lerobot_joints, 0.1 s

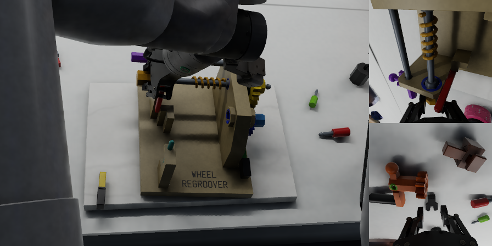R joints 82 69 -105 -87 -65 -47 24, 456 -407 46, 27 1 -96, 0 100 1, 30. L joints -113 6 132 -89 -73 57 -11, 511 74 128, 44 17 -88, -90 5 -44, 24. Camera 2 203 750, 55 -23 -81, -12 -97 19
{"right_j1.pos": 82.4, "right_j2.pos": 69.2, "right_j3.pos": -104.8, "right_j4.pos": -86.9, "right_j5.pos": -64.9, "right_j6.pos": -47.0, "right_j7.pos": 24.3, "right_grip.pos": 42, "left_j1.pos": -113.3, "left_j2.pos": 6.1, "left_j3.pos": 131.8, "left_j4.pos": -88.7, "left_j5.pos": -73.0, "left_j6.pos": 57.3, "left_j7.pos": -11.2, "left_grip.pos": 33}

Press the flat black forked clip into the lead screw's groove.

{"right_j1.pos": 80.7, "right_j2.pos": 67.1, "right_j3.pos": -105.6, "right_j4.pos": -84.2, "right_j5.pos": -66.2, "right_j6.pos": -45.0, "right_j7.pos": 22.4, "right_grip.pos": 41, "left_j1.pos": -113.3, "left_j2.pos": 6.1, "left_j3.pos": 131.8, "left_j4.pos": -88.7, "left_j5.pos": -73.0, "left_j6.pos": 57.3, "left_j7.pos": -11.2, "left_grip.pos": 0}
